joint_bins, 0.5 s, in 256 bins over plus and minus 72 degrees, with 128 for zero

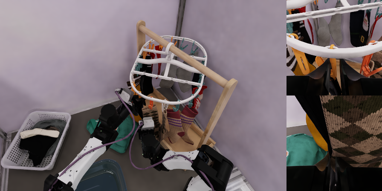R joints 34 79 30 50 48 -2, 376 -213 196, 97 -26 -2, -26 -97 1, 4. L joints -50 123 115 20 14 -3, 401 -215 379, 44 -87 19, -89 -45 0, 14. Camera -121 -16 1013, 62 -24 -74, -38 -93 -1

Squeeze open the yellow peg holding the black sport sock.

128 128 128 128 128 128 0 132 111 108 130 133 128 107
